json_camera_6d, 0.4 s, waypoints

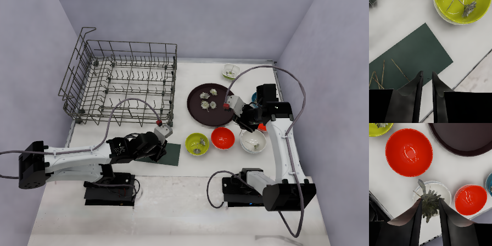R 240 4 872, -35 9 93, 44 -86 25, 25. L -92 121 930, 57 -7 82, 71 55 -45, 13. Camera 976, 2 -47 -88
{"right": {"position": [0.240, 0.004, 0.872], "rotation": [-0.824, -0.501, -0.264, 0.443, -0.861, 0.249], "gripper": 0.025}, "left": {"position": [-0.092, 0.121, 0.930], "rotation": [0.416, -0.835, -0.360, 0.708, 0.546, -0.447], "gripper": 0.013}}

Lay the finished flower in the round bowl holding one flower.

{"right": {"position": [0.298, 0.028, 0.917], "rotation": [-0.661, -0.734, 0.152, 0.738, -0.602, 0.304], "gripper": 0.021}, "left": {"position": [-0.116, 0.127, 0.952], "rotation": [0.225, -0.948, -0.225, 0.946, 0.268, -0.182], "gripper": 0.013}}
